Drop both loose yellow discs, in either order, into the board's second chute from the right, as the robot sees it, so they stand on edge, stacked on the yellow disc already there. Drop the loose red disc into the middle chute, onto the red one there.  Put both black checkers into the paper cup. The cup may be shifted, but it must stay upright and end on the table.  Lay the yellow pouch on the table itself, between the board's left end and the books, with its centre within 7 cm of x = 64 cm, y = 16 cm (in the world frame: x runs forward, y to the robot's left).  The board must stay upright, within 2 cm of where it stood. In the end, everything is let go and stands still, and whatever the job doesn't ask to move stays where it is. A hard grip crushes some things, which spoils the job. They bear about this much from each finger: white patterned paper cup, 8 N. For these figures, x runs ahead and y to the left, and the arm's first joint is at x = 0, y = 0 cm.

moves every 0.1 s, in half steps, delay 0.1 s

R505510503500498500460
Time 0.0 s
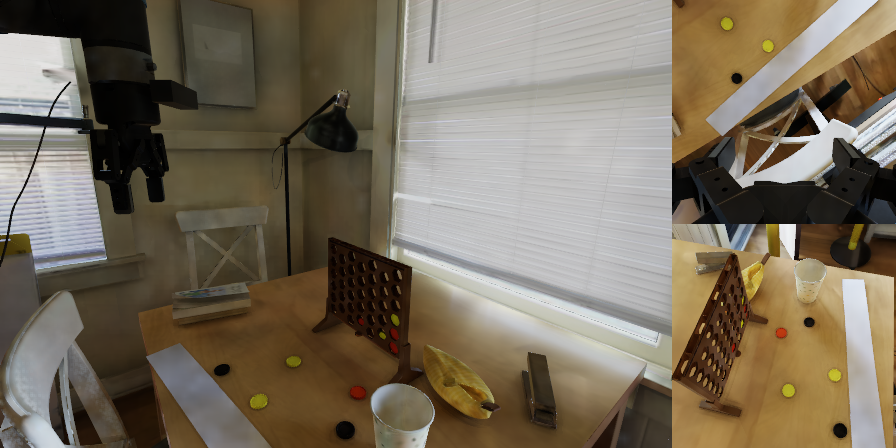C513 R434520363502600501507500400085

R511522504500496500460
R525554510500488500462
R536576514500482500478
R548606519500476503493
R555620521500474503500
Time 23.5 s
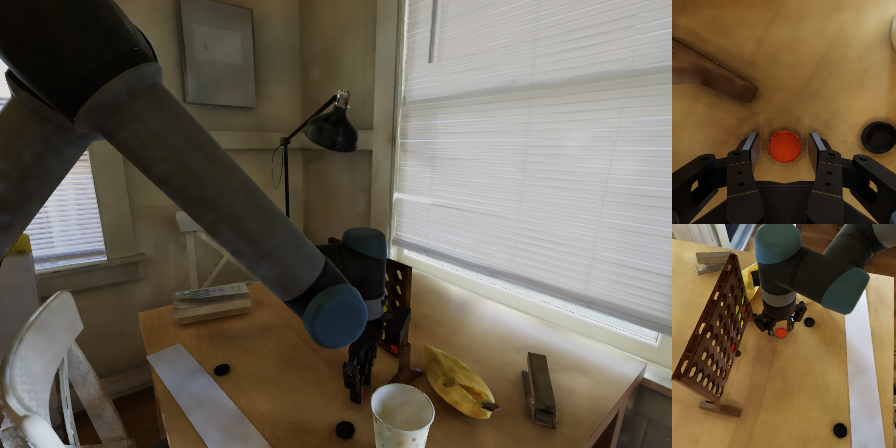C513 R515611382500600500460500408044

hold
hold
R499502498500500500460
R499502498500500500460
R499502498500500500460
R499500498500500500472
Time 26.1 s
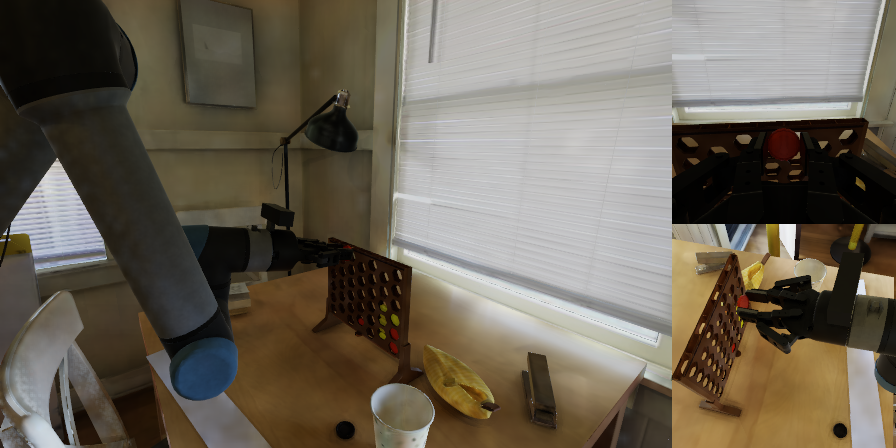C513 R509547410582510557557500418028

R557492548514494483490
R542498533508496488490
R519500516
R508498509
hold
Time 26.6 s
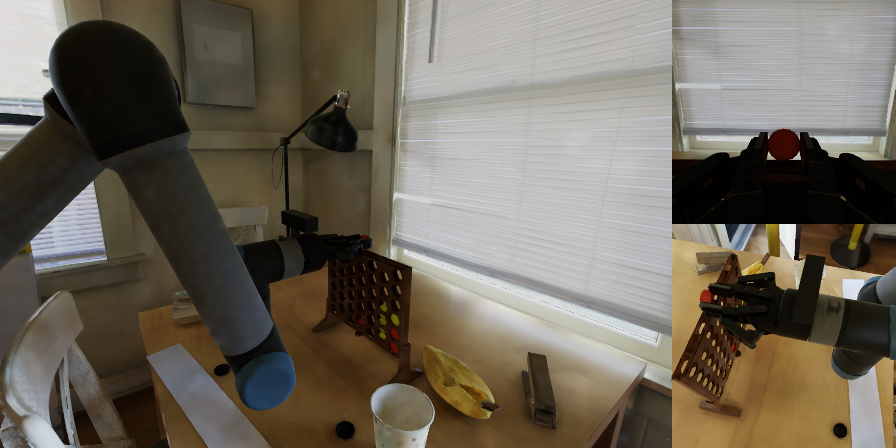C513 R517546416580500560560500420028

hold
R500498503
R500498503
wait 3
R498500501
R498502501
R498504501
R500506500
R500506500
R500508500
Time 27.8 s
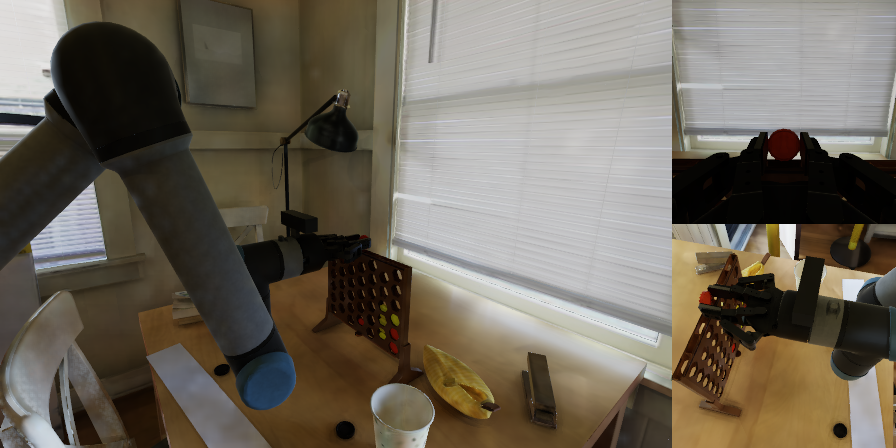C513 R517547417580500560560500420028

R500508500
R502508499
R502506499
R502508499
R500508497
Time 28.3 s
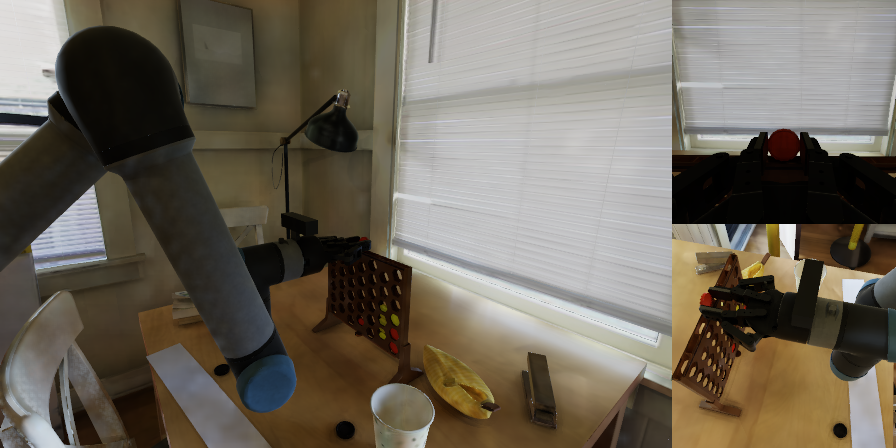C513 R517548417580500560560500420028

R500508497
R500506497
R502506499500500500516
R502502499500500500516
R502502499500502500516
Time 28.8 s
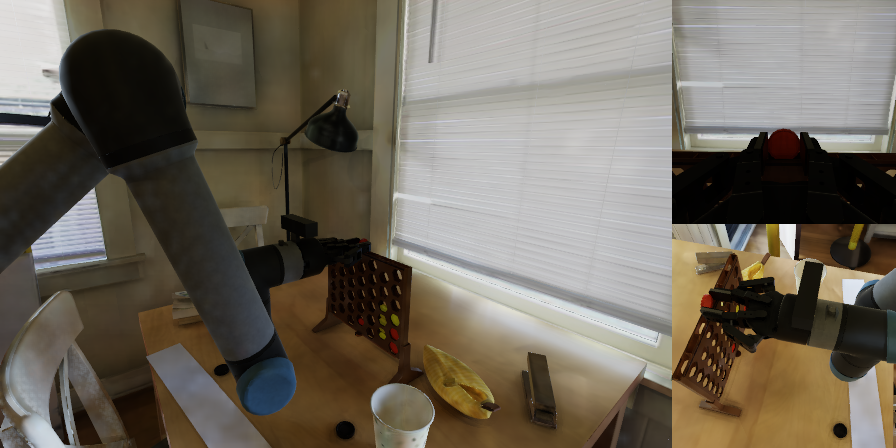C513 R517549417580499560560500420032

R500502497500502500508
hold
hold
hold
hold
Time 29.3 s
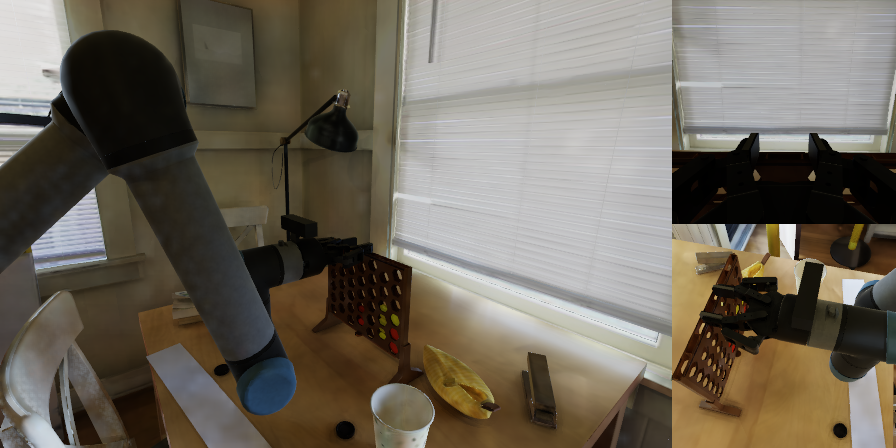C513 R517549417580499560560500420044

hold
hold
R491500492497500505500
R483500486494500508500
R455500470486500520500
R434502460481500527500
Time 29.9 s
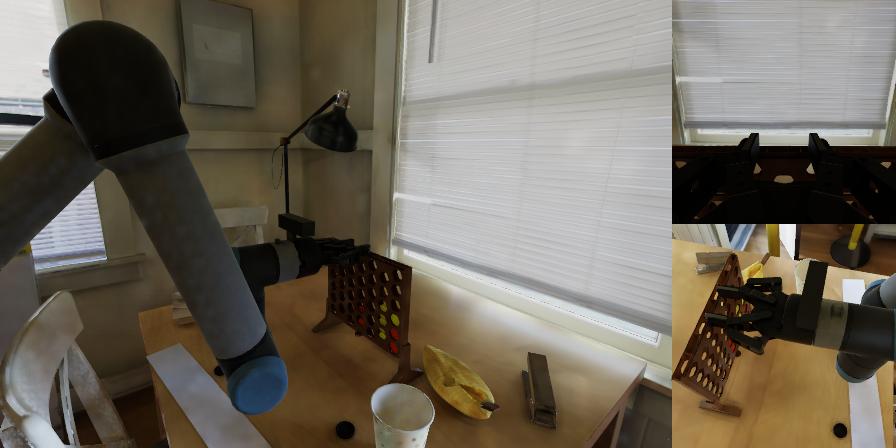C513 R515549415580504559559500420044

R408526461470500542500
R399550471465500548500
R391570478459500554500
R390572479458500555500
R388574480459498557500
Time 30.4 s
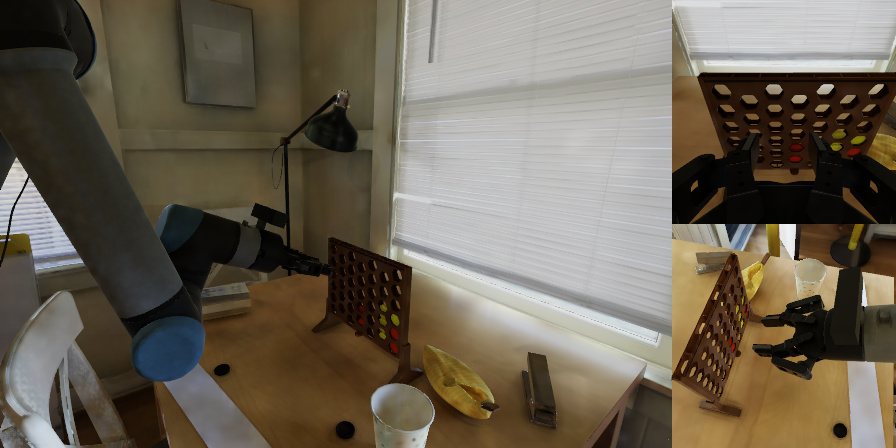C513 R494560408572546553559500419044

R387572482459498557500
R385572480459500557500
R385572480458500555500
R385572480459500557500
R385570480459500557500
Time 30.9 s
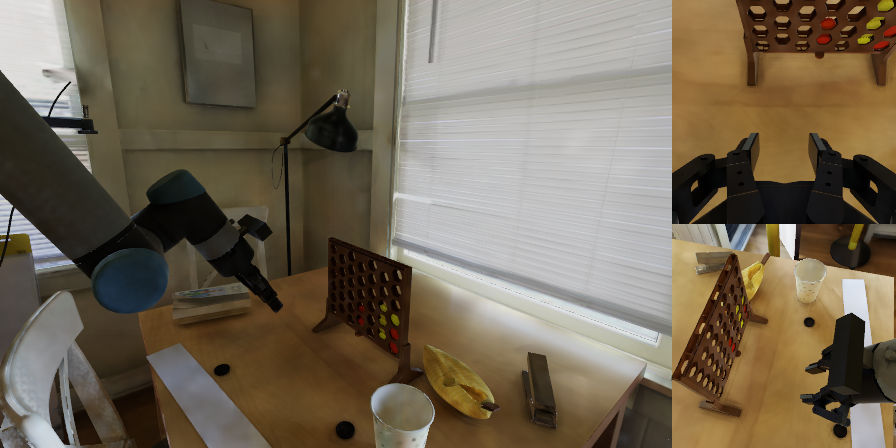C513 R465580402536589527559500419044

R391566481462500554500
R395564482462500551500
R423570487472498538500
R445576492480500525500
R476564497492500512500
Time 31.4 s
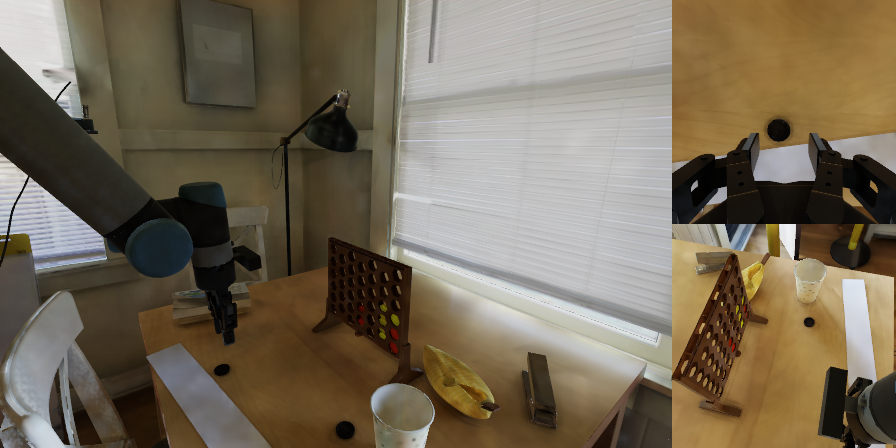C513 R444596398502600502559500419044

R489544499497500505500
R500520500
R500508500
hold
hold
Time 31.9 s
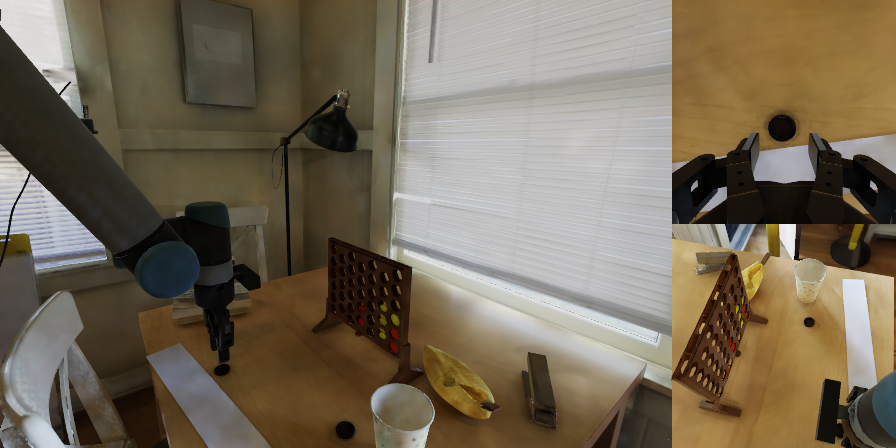C513 R443602398500600501559501419044

R500510503
R501522504
R501538504
R500544503
R498538501
R498528501
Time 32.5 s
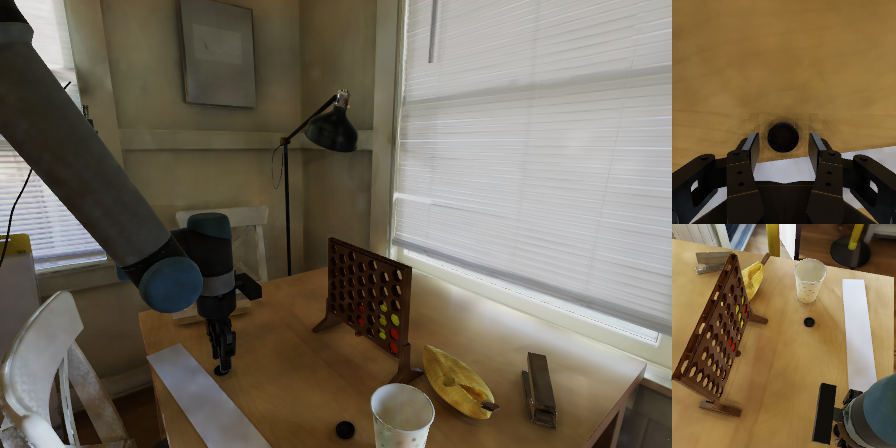C513 R443609399500600501559501419044

R498512501
R497506500
hold
hold
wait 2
R500498500500500500460
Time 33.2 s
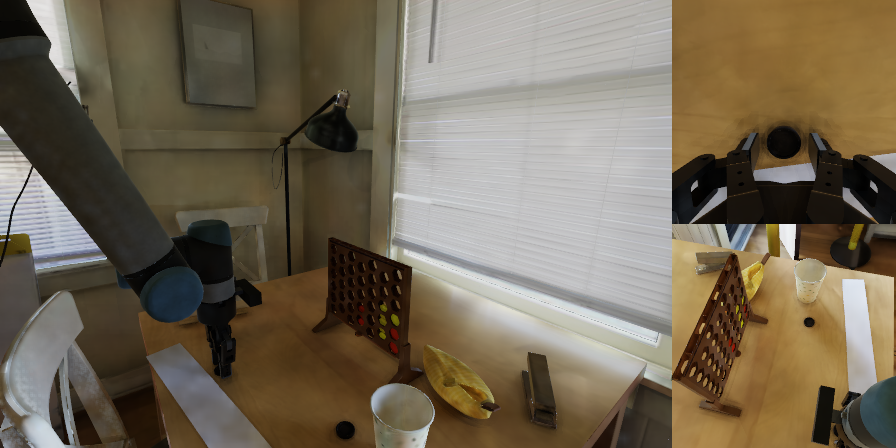C513 R443611399500600501559501419044

R500498500500500500460
R500498500500500500460
R500500500500500500472
R500488500500500500471
R500476500500500500471
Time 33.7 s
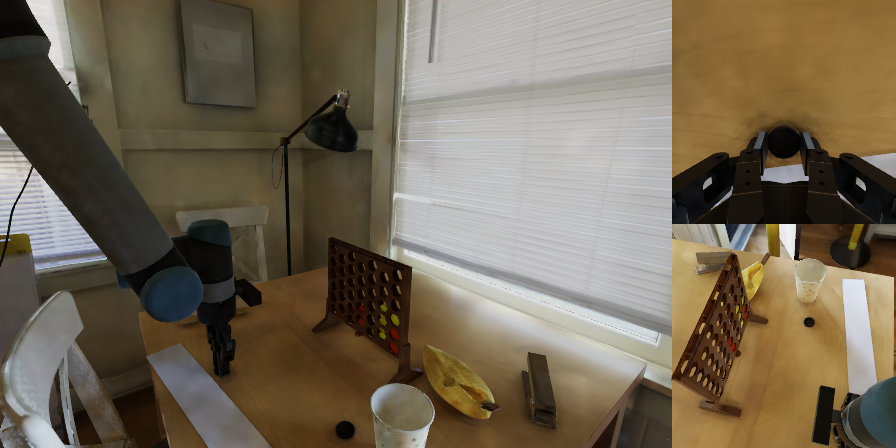C513 R443611399500600501559501419029

R513454491
R528442484
R562440462
R586450450
R607454434
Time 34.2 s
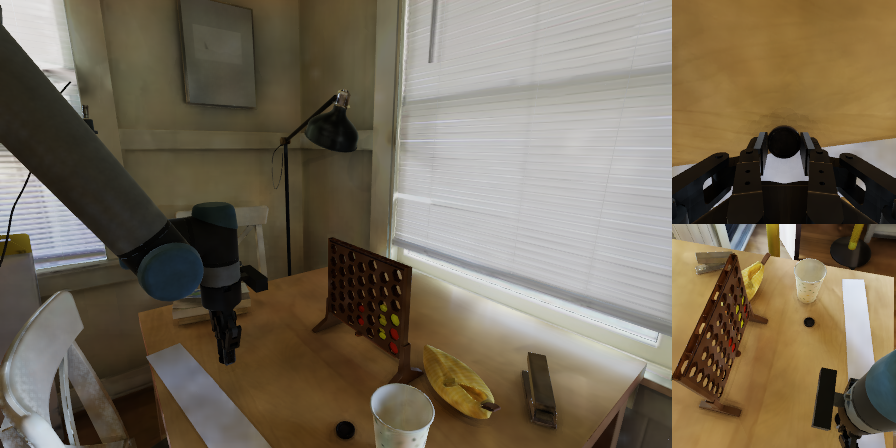C513 R450601394500600501559501420029

R612452430
R615448428
R616448429
R614450431
R615450428
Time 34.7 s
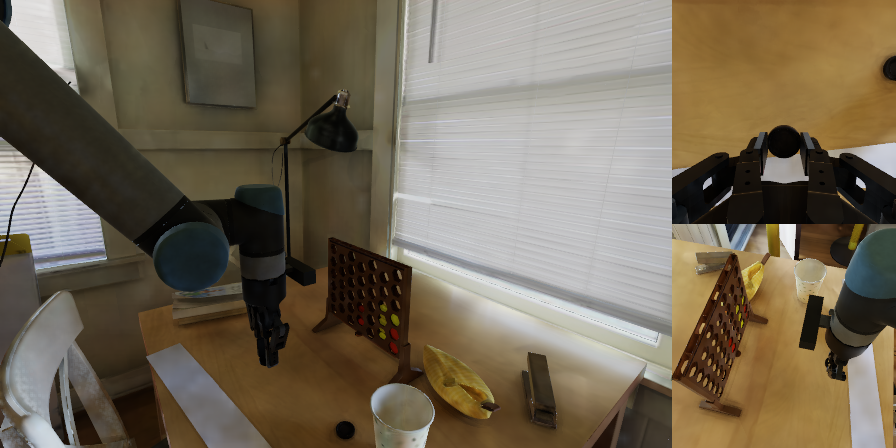C513 R477589377500600501559501420029

R615450428
R615450428
R612454427
R612456427
R613470426
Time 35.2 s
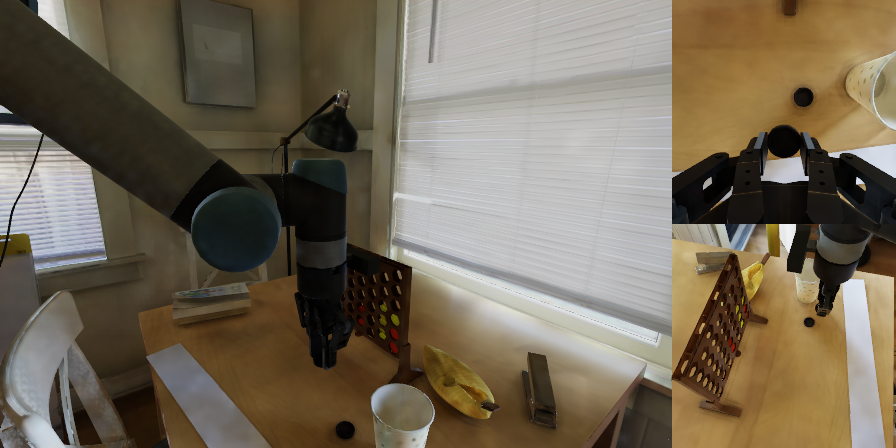C513 R503578361500600501559500420029

R618482425
R603502433
R591512440
R558518460
R542516472
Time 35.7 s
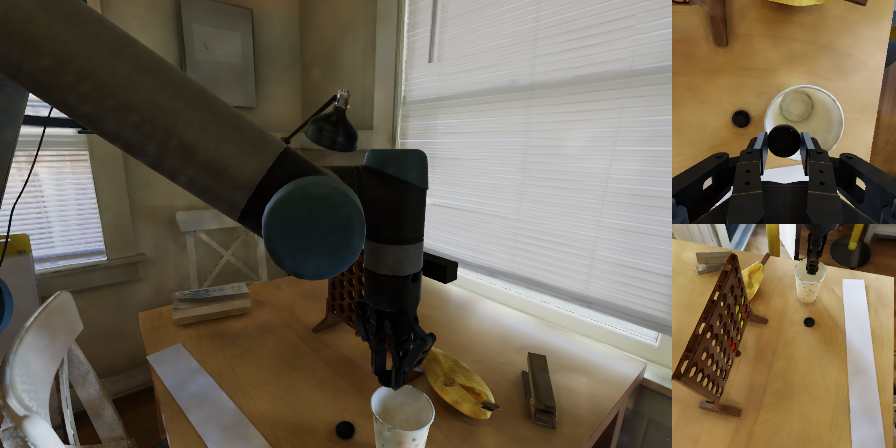C513 R523577348500600501559500420029

R516510488
R508506493
hold
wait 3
R500514497
R499526498
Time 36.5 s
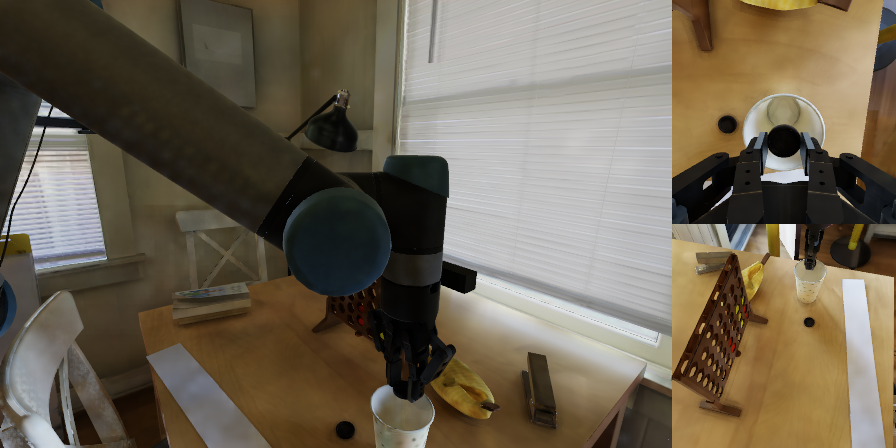C513 R527579346500600501559501419029

R499538498
R499540498
R500538500
R500534500
R500520500
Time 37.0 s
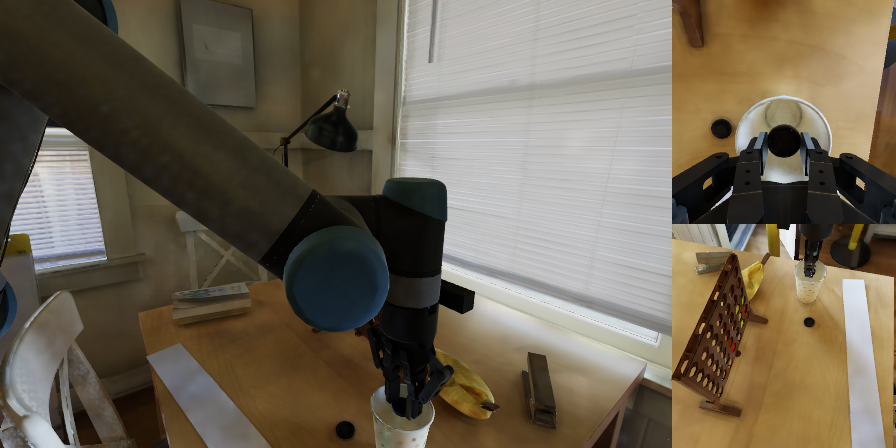C513 R527587346500600501559501419029

R500510500
R500502500500500500514
R500502500500500500506
R500500500500500500506
hold
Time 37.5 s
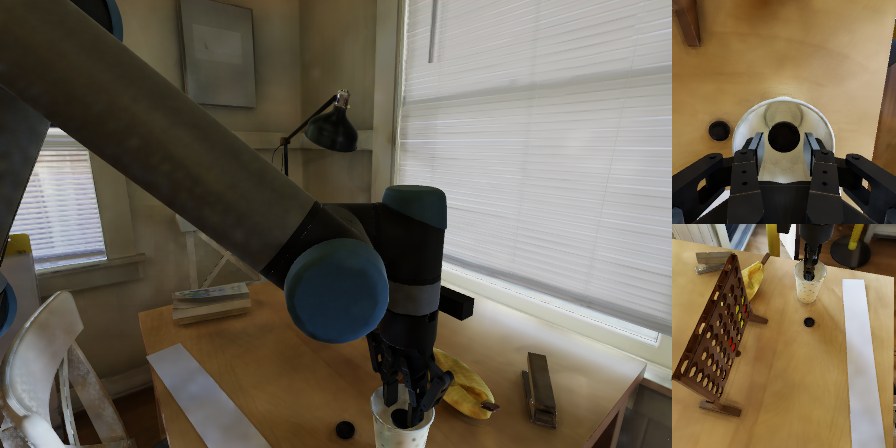C513 R527588346500600501559501419035

hold
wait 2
R500488500
R500478500
R498452504500498500500
R498434507500496500500
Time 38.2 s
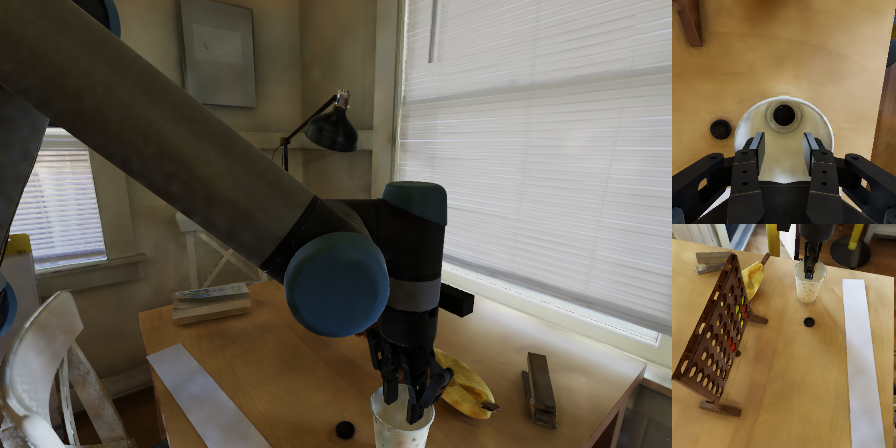C513 R526585346499600501559501420035

R492436528500480500509
R485452547499466498509
R474466578499444498508
R469468593502434499500
R462482594500424500500
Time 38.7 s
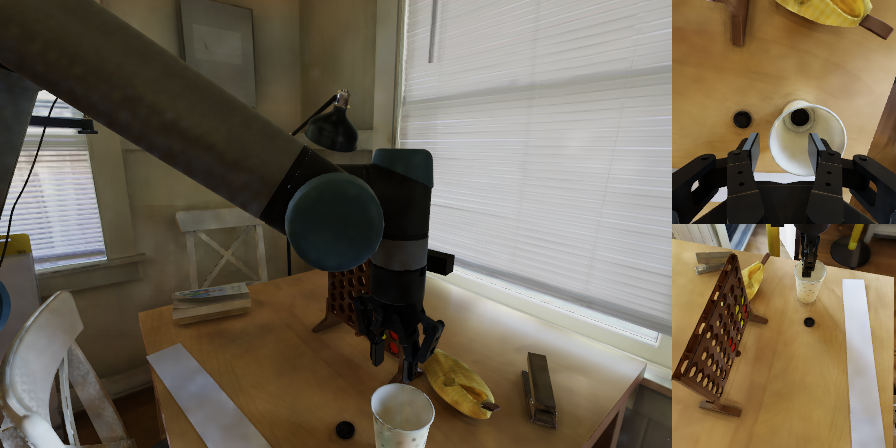C513 R522576358499600500581501441044

R460492582500424500500
R455522546499424498500
R455546518502426499500
R455576481502430499500
R456588464502434499500
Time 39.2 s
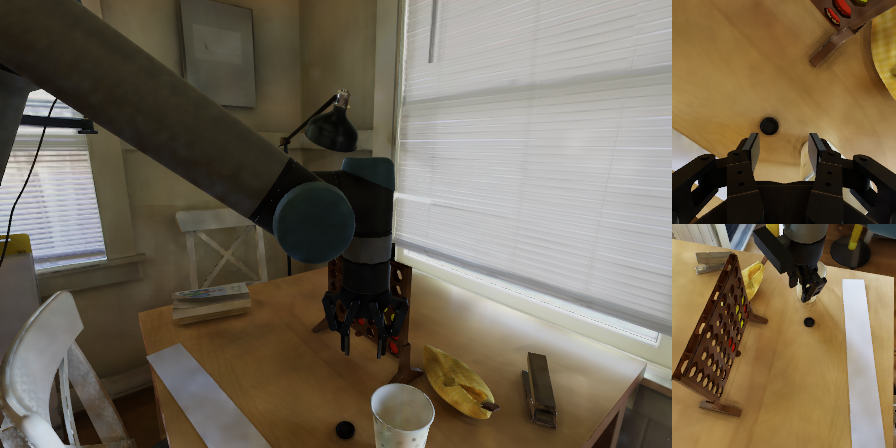C513 R513581367499600500600501491044

R466596463500454500500
R476594476500470500500
R491570489500488500500
R495548494500494500500
R502520499
